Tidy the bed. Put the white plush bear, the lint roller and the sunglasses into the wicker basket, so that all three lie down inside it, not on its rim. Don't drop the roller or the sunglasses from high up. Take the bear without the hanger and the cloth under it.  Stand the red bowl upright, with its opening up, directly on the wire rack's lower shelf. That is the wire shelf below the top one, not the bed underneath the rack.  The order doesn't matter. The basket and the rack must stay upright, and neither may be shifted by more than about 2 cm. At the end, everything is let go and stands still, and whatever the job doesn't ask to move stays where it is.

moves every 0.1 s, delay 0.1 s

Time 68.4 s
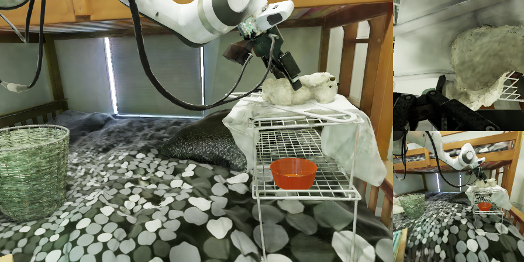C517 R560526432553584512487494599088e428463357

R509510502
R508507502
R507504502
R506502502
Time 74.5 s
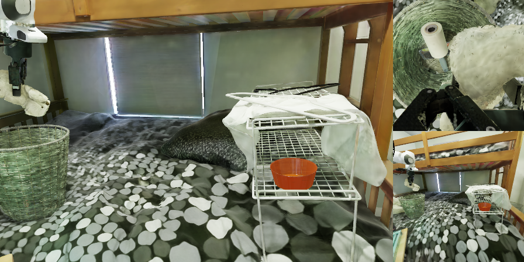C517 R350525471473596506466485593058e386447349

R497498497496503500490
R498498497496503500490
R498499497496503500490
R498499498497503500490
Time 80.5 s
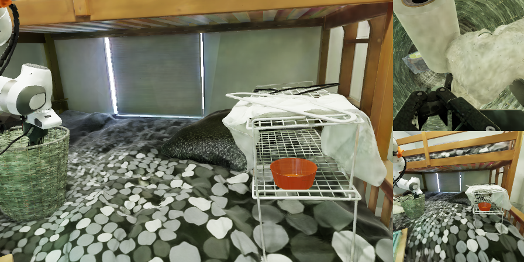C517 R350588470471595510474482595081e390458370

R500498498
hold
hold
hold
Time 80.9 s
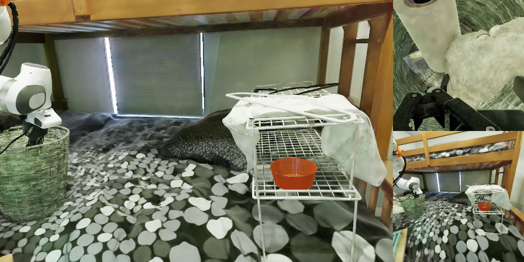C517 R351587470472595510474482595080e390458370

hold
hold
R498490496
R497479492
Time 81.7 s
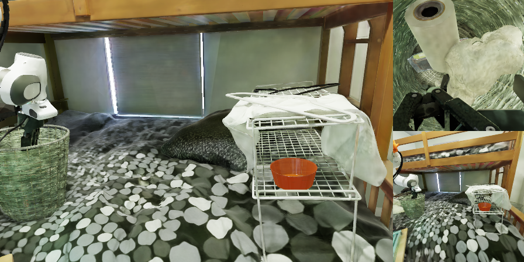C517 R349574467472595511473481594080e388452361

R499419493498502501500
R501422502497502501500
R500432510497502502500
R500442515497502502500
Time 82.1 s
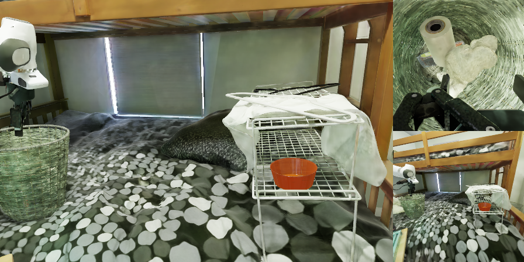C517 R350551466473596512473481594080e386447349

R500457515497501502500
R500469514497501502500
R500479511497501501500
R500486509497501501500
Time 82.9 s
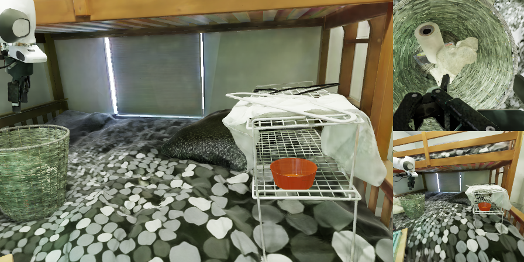C517 R350538469472595511474481595080e386446347

R500499505
R500500505
R499501504
R499501502
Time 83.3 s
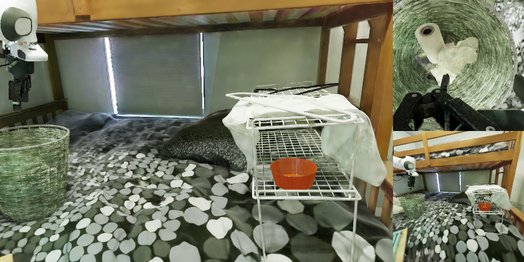C517 R350537470471595510475483595080e386446348

hold
hold
R499499498
R499499498
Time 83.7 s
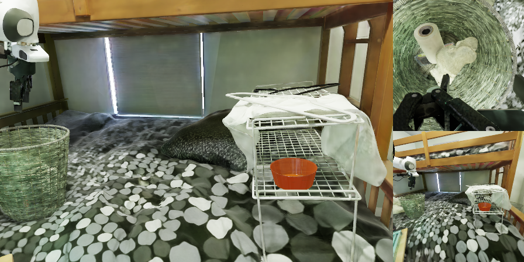C517 R350538471471595509475483595080e386447349

R499499498
R499499498
hold
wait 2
R501499499
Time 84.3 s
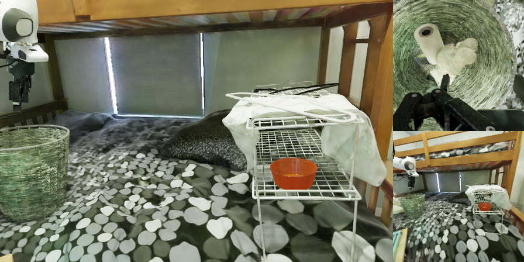C517 R350538471471595509475483595080e386447349

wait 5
R501501498
R501501498
hold
hold
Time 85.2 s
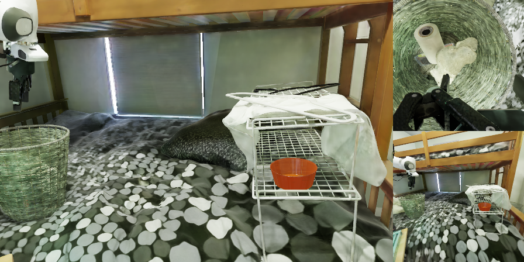C517 R350538470471595509475483595080e386447349

hold
hold
hold
hold
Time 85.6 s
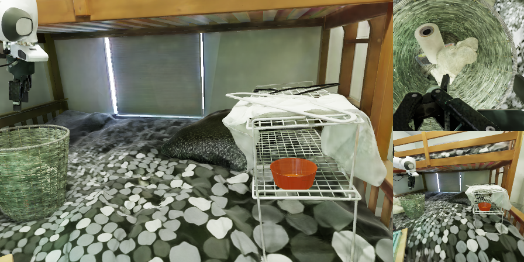C517 R350538470471595509475483595080e386447349

done
